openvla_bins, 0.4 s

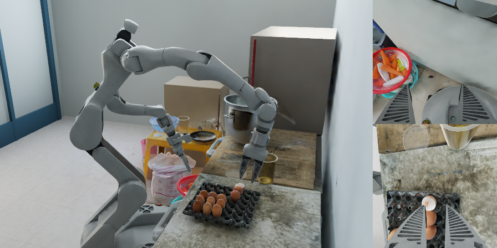R 273 241 1636, -19 89 40, 91 32 -26, 45. L 11 265 2290, 41 85 34, 14 31 -94, 119. Base. Camera 904, 0 -94 -34

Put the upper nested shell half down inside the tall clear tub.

127 137 130 127 129 127 37 128 128 128 128 128 128 253 128 128 128
